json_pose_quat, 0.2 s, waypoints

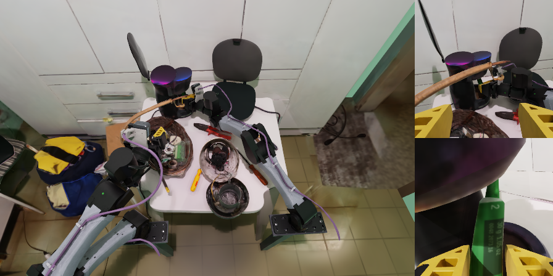R 607 123 97, 66 74 -13, 69 -67 -28, 25. L 246 206 357, 97 -25 -6, -25 -97 1, 51. Camera -178 38 957, 53 -1 -85, -5 -100 -2
{"right": {"position": [0.607, 0.123, 0.097], "rotation": [0.353, -0.723, -0.203, -0.558], "gripper": 0.025}, "left": {"position": [0.246, 0.206, 0.357], "rotation": [0.090, 0.723, -0.091, 0.679], "gripper": 0.051}}

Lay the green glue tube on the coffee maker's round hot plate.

{"right": {"position": [0.607, 0.125, 0.076], "rotation": [0.341, -0.740, -0.184, -0.550], "gripper": 0.042}, "left": {"position": [0.246, 0.205, 0.357], "rotation": [0.089, 0.723, -0.091, 0.679], "gripper": 0.050}}
